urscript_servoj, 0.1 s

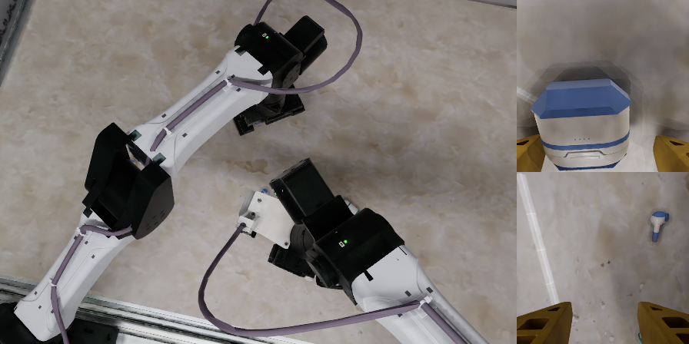R joints 46 96 68 -47 -9 -32, 226 -34 93, 6 28 -96, 98 -19 1, 40. L joints -32 153 143 -78 -2 -65, 442 46 12, 4 3 -100, 57 -82 0, 64. Camera 151 -7 779, 24 6 -97, 21 -98 -1
servoj([0.8064, 1.6834, 1.1840, -0.8221, -0.1538, -0.5529]) # right
rq_move(145) # right
servoj([-0.5542, 2.6788, 2.4871, -1.3561, -0.0345, -1.1379]) # left
rq_move(80) # left

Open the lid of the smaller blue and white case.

rq_move(143) # right
servoj([-0.5392, 2.6806, 2.5035, -1.4024, 0.0097, -1.1139]) # left
rq_move(79) # left
